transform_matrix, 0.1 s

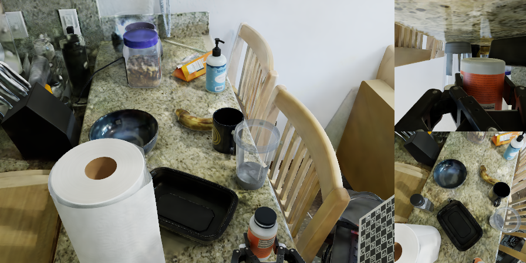R 361 201 63, 43 -87 -23, 90 43 2, 50. Camera 321 582 628, 31 -71 -63, -91 -41 0
matrix: -0.085 0.901 0.426 0.361 0.219 0.434 -0.874 0.201 -0.972 0.020 -0.234 0.063; gripper: 0.050

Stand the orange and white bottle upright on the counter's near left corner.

matrix: -0.086 0.908 0.410 0.354 0.173 0.419 -0.891 0.211 -0.981 -0.006 -0.193 0.041; gripper: 0.011
